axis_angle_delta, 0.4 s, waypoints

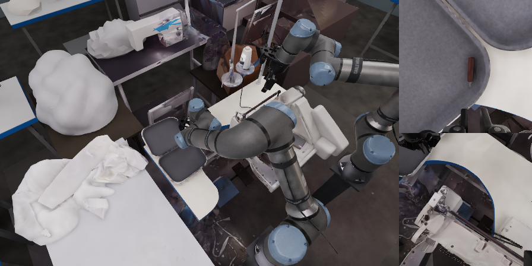R 520 -111 448, 21 15 -97, 57 -82 -1, 87. L 669 183 75, 0 0 -100, 67 -74 0, 15. Camera 66 626 1201, 46 -35 -81, -62 -79 -1

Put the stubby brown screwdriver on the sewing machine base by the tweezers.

right position: 0.0 0.0 0.0; rotation: -0.71 0.63 0.33 0.1; gripper: 8.7
left position: 2.0 3.4 -1.9; rotation: -0.74 -0.66 -0.14 15.0; gripper: 1.4
